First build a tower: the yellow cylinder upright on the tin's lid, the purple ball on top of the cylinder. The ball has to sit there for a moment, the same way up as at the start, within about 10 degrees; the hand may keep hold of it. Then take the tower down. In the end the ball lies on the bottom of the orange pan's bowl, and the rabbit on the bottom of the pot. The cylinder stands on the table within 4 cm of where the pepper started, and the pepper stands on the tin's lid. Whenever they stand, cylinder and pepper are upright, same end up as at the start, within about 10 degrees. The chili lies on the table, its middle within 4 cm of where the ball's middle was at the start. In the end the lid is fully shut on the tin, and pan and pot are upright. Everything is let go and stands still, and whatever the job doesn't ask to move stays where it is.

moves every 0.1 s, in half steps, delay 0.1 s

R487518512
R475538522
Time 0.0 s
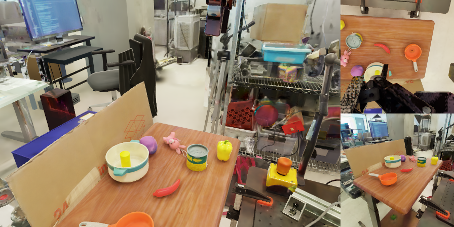C527 R518519348492599492470490405088e634454307

R450572543502500499500
R432598561503500497500
R418620576503498495500
R410630586505498494500
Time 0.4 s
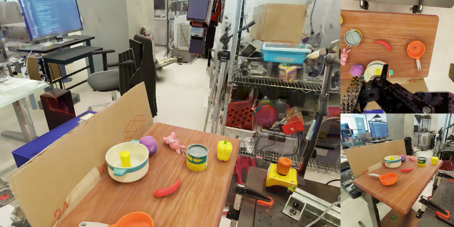C527 R512528353492599493469491405088e627453310

R408632591506498492470
R405628596506498492470
R401622597507496494473
R399620598507496494483
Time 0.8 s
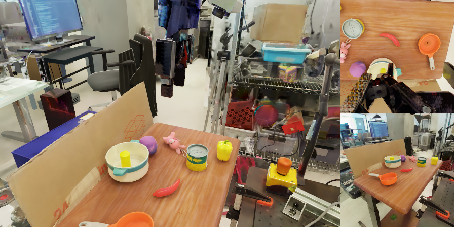C527 R500549363495600494469493405070e609453317

R397620598507496494494
R397622598507496494500
R395622599507496494500
R395624599509496493500
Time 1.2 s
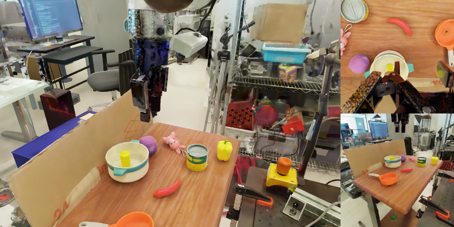C527 R487568374497600496469496405058e589459326

R399624596507496494500
R400624593507496496500
R413614581505498496500
R425606572506498498500
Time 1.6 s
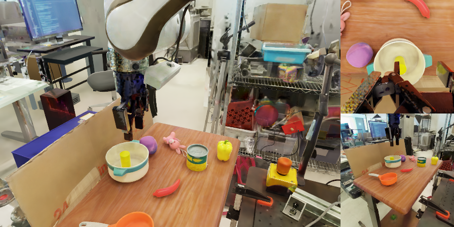C527 R475587385500600498469499405059e571470334

R445586555
R458570543
R471540531
R480514524
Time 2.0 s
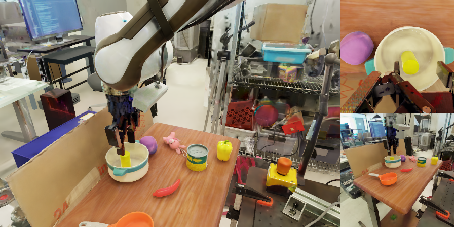C527 R469602390502600499468500405059e561480339

R485498521
R488490518
R490492517
R494494516
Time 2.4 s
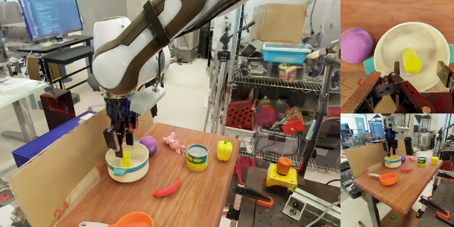C527 R467603391501600500469500405059e560482340

R496496514
R499500511
R499502504
hold
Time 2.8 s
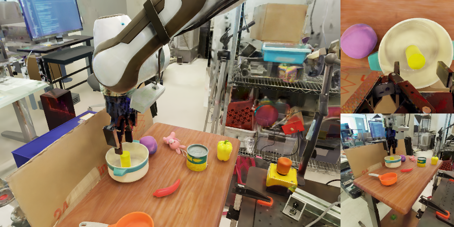C527 R467602393501600501470501405059e560482341

hold
hold
hold
hold
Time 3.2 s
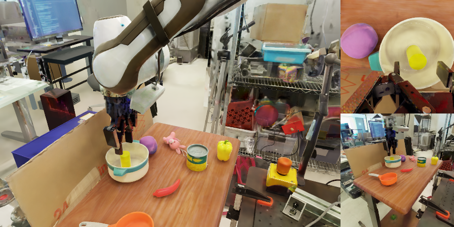C527 R466603393501600501470501405059e559483341

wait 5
R497526497
R493552498
R494570500
R490578503
R489558505
R487532506
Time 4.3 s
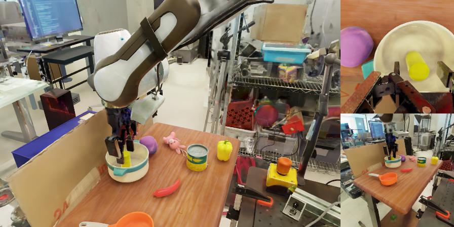C527 R467611392503600500470501405059e557486342

R487510506501500504460
R487498506501500504460
R489496505501500504460
R493500504501500504460
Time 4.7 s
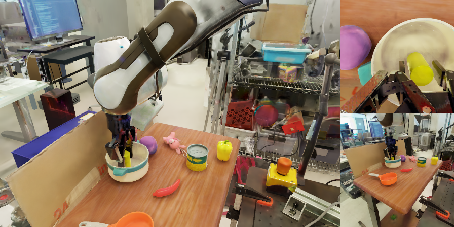C527 R466614393502600500470501404040e556489342

R496502501501500502465
R498504501501500502470
R498504501499500502470
R498502501499500502470
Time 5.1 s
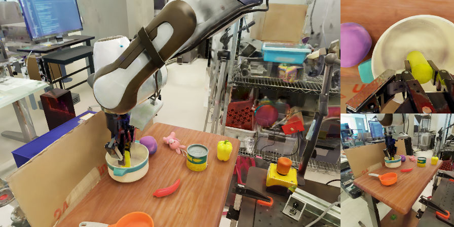C527 R466614393502600501470501404030e556489342

hold
hold
hold
hold
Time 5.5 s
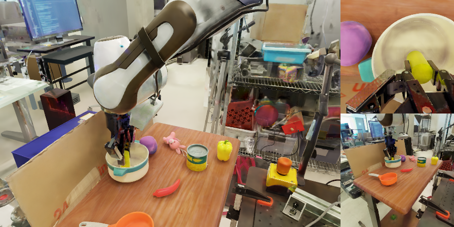C527 R465614393501600501471501404030e556489343

R509490495
R516478491
R516450491
R516422489
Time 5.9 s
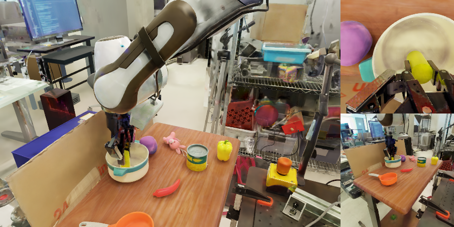C527 R465614394501600501471501404030e556488343

R531384491
R549358490
R602374492
R648400495498502494490
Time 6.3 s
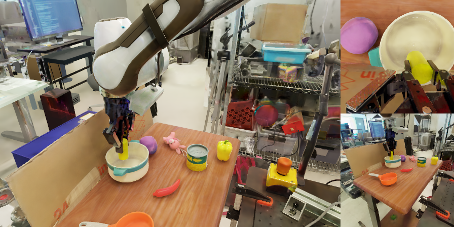C527 R465601395498600501471501404030e561482341

R693438499498502492490
R718464500498500492490
R720476499
R715480496
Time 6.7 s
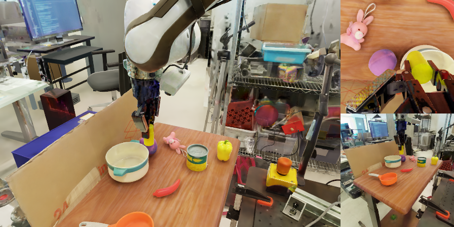C527 R487593398501600500470500405030e574470339

R691490491
R668502489
R618520485
R579536484
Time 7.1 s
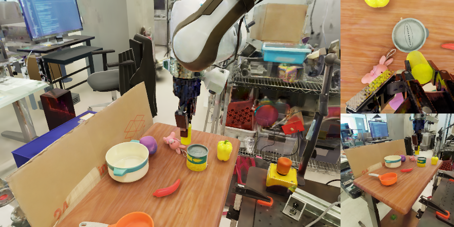C527 R513594400501600500470500405030e586462336

R544526485
R523512487
R513500494
R510494497
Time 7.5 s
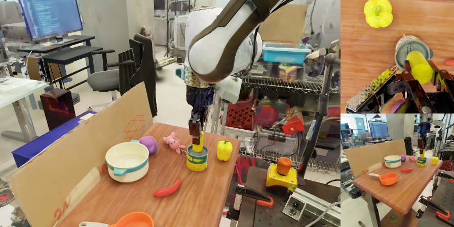C527 R520599398501600500471500404030e588461335

R510492497
R510492497
R510492497
R510492497
R507492496
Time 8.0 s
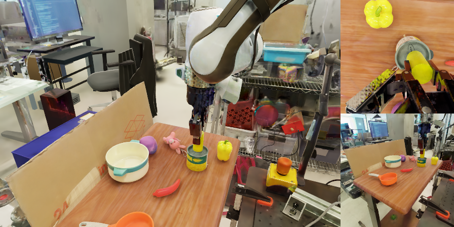C527 R520599398501600500470500405030e589461335

R503494497
R501496498
hold
hold
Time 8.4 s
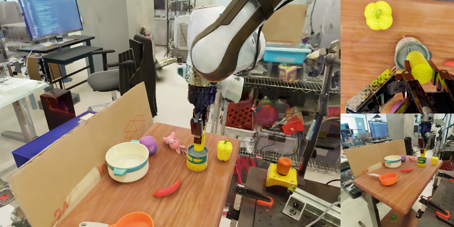C527 R521598398501600500470500404030e589460334

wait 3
R494510508
R489518513
R488524516
R486532517
R485528515500502500526
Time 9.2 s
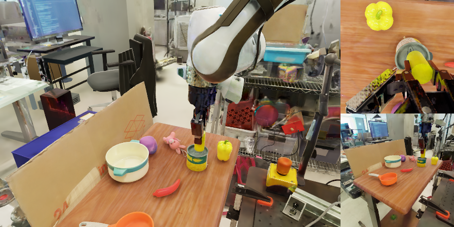C527 R521599398501600501471501404030e589460335

R485522515500502500526
R485514515500502500526
R485510513500502500518
R487508512500502500509
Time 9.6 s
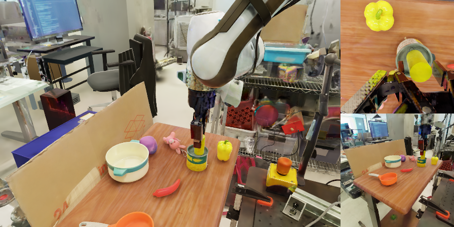C527 R521601398501600501471501404052e588461336

R487508512
R488508510
R491508507
R495506504
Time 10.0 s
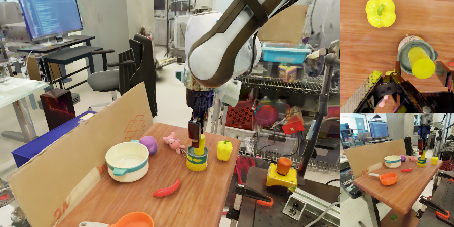C527 R520601400501600501471501404056e587462336

hold
hold
R501496498
R508486491
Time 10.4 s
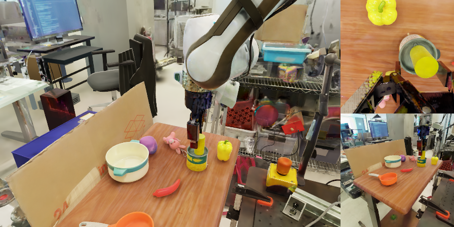C527 R519602400502600501470502404056e586463337

R513476486
R511450487
R511428487498498501500
R488414495498480501500
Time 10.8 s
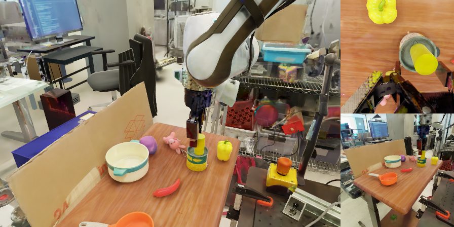C527 R518600401501600501470502405056e586462336

R466410506498462499500
R442440517498436499500
R428474523499418496500
R422506527499408496532
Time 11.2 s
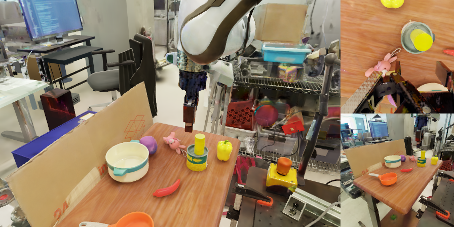C527 R512589403499600502488502401056e589461335

R421526531498402494532
R423536535498400494530
R422534539498400494520
R418532542498400494510
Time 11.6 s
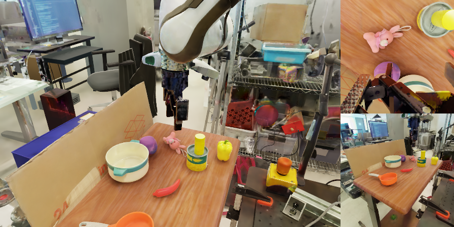C527 R500591406498600502534503406083e582465339

R415530543498398494500
R413542544498408494500
R412554542498418494500
R435564533499444496500
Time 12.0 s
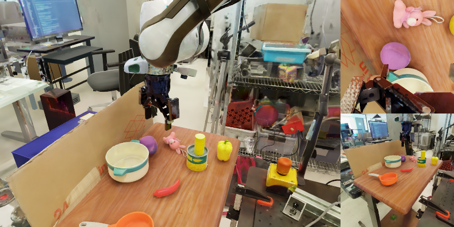C527 R488595411498600501573502432088e574474346

R457568523499464496500
R479548514499478496500
R489522512499486498500
R492502509500490500500
